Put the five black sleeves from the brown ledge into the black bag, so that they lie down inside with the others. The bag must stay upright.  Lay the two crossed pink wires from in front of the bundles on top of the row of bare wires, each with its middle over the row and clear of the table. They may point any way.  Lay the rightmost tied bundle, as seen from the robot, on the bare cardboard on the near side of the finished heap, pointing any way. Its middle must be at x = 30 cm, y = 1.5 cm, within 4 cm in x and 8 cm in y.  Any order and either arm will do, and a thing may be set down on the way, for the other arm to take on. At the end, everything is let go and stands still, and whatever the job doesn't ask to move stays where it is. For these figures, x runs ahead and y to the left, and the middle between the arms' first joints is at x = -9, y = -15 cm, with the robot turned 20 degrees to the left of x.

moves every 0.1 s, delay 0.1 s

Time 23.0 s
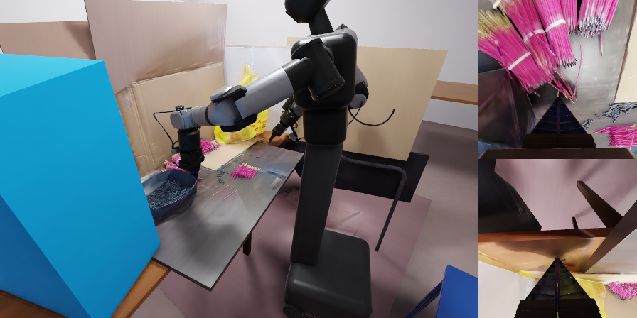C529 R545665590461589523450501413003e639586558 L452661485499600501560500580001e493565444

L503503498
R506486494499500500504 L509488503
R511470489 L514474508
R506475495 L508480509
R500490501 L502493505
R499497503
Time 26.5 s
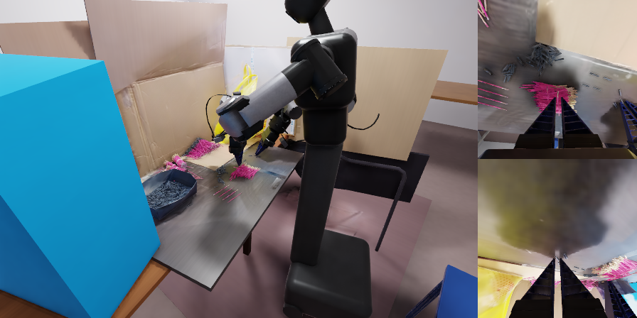C529 R522661542453588498506500400012e624595560 L501654507500600500531500595013e498573444

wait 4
R503489503500502500500 L493489501501503503500
R506478506500504500500 L486478502501506506500
R511482517500513501500 L473482503502511512509
R515492527500520500500 L463492505504514516509
R519498528499522499505 L462498503503515516511
R518497530500522500505 L462498503503515516507
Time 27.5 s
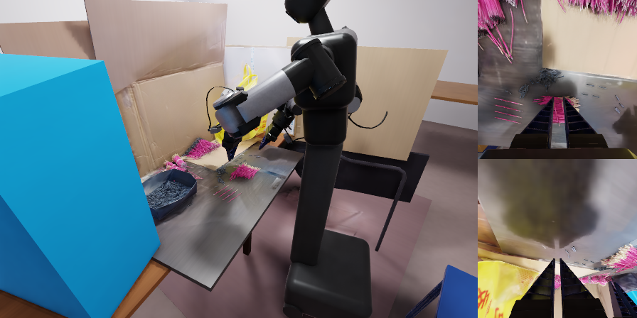C529 R528655549454589507486500401012e629593555 L488648509482598506546503589022e496569442

R518498530500522500505e512493490 L462498504503515517510
R518498530500522500500e508495495 L462498503503515517507
R517500533500522499500 L463498504503516516510
R517502537500522499500 L462498503503515516507
R515505544500521500505e500500506 L460500502503515516510
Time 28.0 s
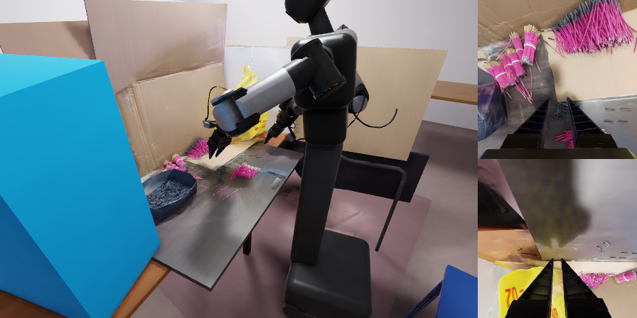C529 R536655565461589523448500414018e634591549 L468646512456587522567516573038e495566437

R515509547500519499505e499501516 L458501501502514516507
R512509548501516499505 L454503501502512514508e505505491
R511510548501517500500 L451506502501510512505e505507496
R507506529501510500500 L449508501501506509505
R501501509 L453508504501504506500
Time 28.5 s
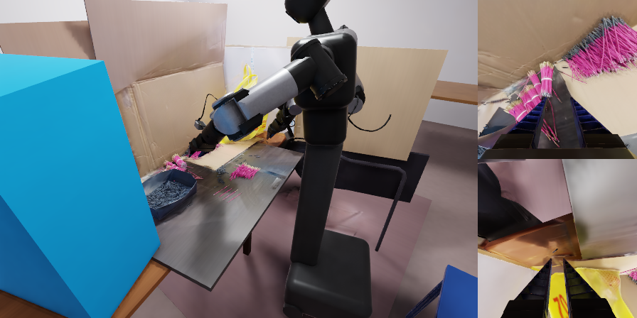C529 R543659587471589534425501434024e632591552 L445648515443573538576531557051e496567433

L472504501500502504500
L491501497
hold
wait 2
R498507502 L491508506500502499500
R495513504 L481515512500503499500
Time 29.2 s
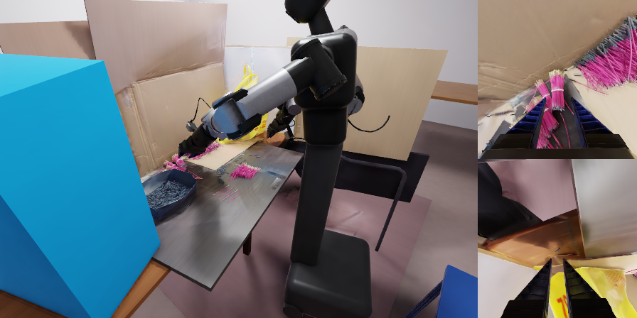C529 R543660588471589535424501435024e632592552 L435650517441570541577534554053e496568436

R495514504 L481514508
R497512503 L488513503500500501500
R499509501 L496510500
R500506500 L499507499
R500502500500500500494 L499504499499500500494
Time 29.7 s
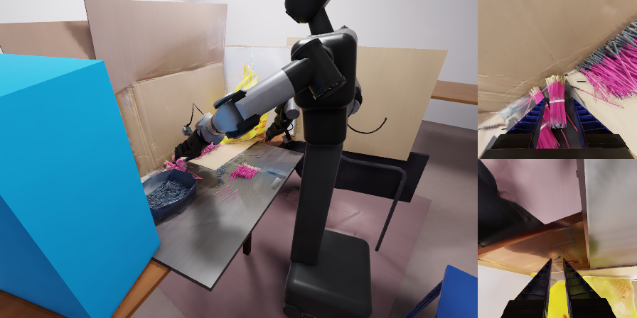C529 R542665589471589535424501435024e630593553 L429656520442570542578534552053e496570443

R500501500500500500494 L500501500500500500494
R501501500500500500488 L499499500500500500488
R501501500500500500489 L500499500500500500488
R501501500500500500492 L500500500500500500488
R501501499500500500494 L501501500500500500488
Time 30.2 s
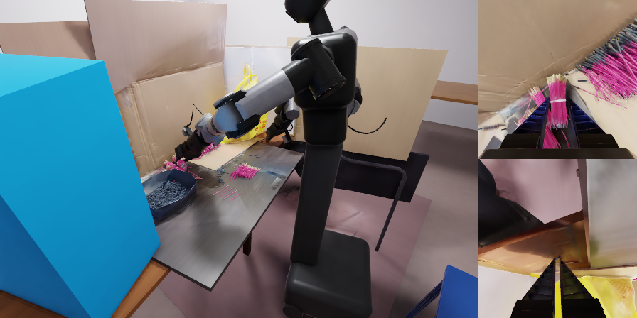C529 R541665589471589535424500435008e630593553 L429656520442570542578534552038e496570444

R501501499500500500495 L501501500500500500494
L501501500500500500494
L501500500500500500494
L501500500500500499504
R506486494499500499504 L506486497
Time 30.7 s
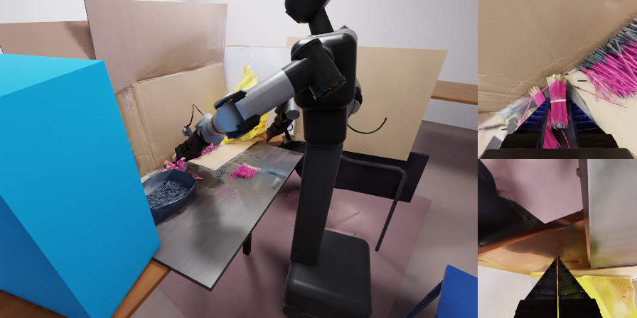C529 R541665590470589535424500435004e630593553 L429656520442570542578534552038e496570443

R512470489 L511470494
R504475494 L505476497
R499490500 L500488503e501500495
R498497502 L498496501e502503499
R498497502 L498497501
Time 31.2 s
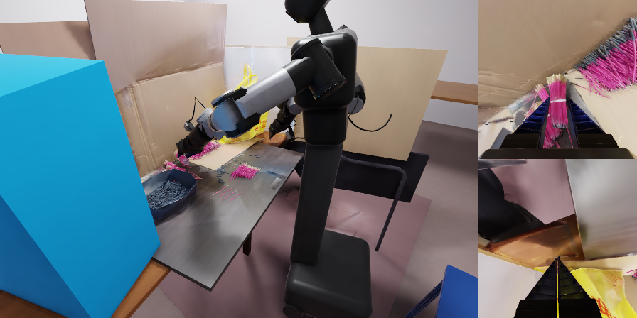C529 R545659586472590534424500435004e633591551 L432650518443570542579534552038e495567438

R498497502 L498497502
R498497502 L498497502
R499498502 L499498501
R499499502
hold
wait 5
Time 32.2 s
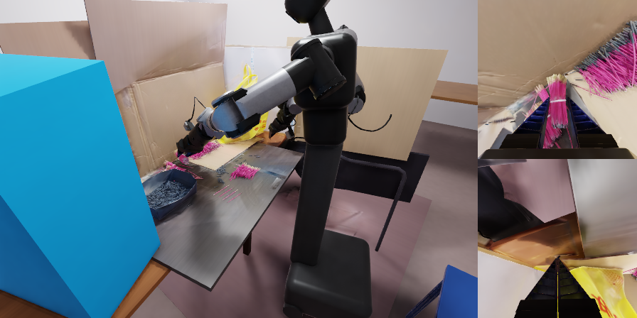C529 R544658587471589534424500435004e633591552 L432649518442570542579534552038e496567437

R494495477501491501507 L521496500500499501507
R489490453501481501500 L542492501
R486491443499477500500 L556497509501500499500
R483493449499477500500 L553500512501499499500
R478496455499478501500e491505520 L553504516501498499500
R475498458499478501500e484508522 L554506517e518528511
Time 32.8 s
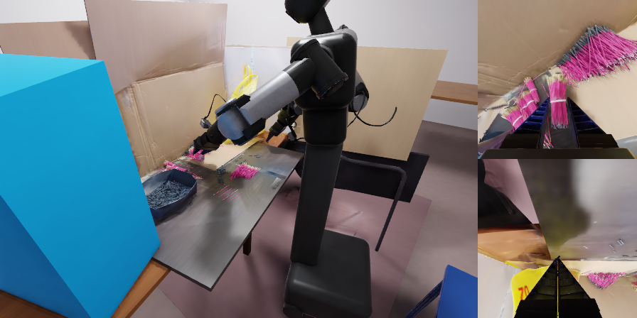C529 R537654566461589524450501413004e634590554 L453647521440569540576535555038e500573435

R474500461500477500500 L546513516500499499500e520528513
R474501462500477500500 L536518515
R474501463500477500500 L518518507
R474501463500477500500 L506516500
R474508466500482500500 L499511498
